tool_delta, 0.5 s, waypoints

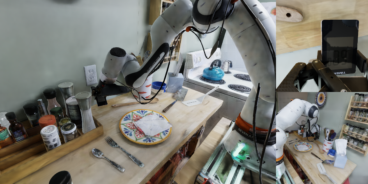R -215 407 713, -39 86 33, -81 -15 -57, 60. Camera 472, 2 45 89, 100 -4 0

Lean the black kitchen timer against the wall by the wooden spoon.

R493472488497470483460
